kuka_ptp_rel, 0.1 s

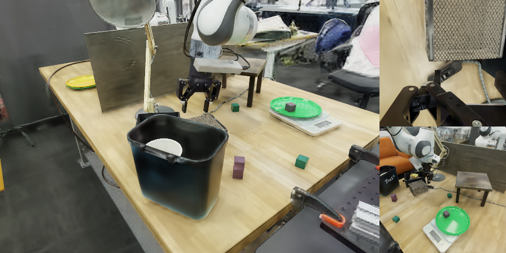R joints -18 37 26 -116 -10 151 26, 598 113 74, 1 19 -98, 27 94 18, 71. Camera 24 560 428, 70 -52 -50, -60 -80 -2

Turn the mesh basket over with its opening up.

PTP_REL {A1 0.44, A2 1.09, A3 -0.52, A4 0.25, A5 -0.40, A6 0.76, A7 0.18}
GRIP(72.0)
